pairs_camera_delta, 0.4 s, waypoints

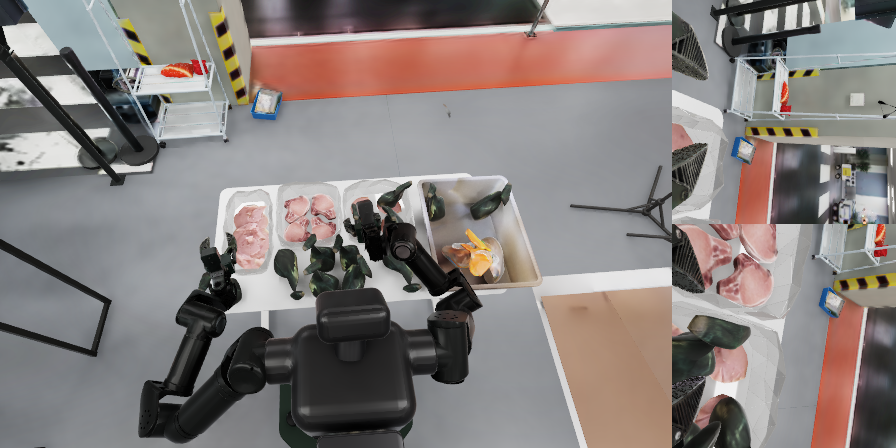R 87 -29 1336, -14 -38 91, 97 -24 5, 71. L -411 42 1232, -30 -67 68, 95 -27 15, 57. Camera 1374, -1 -49 -87

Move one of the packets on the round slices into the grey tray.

R: position x=-9 y=-17 z=+45 rotation rx=-0.3 ry=-0.1 rz=-0.2 grip=+1 | L: position x=+0 y=+0 z=+0 rotation rx=+0.3 ry=+0.2 rz=+0.4 grip=+1
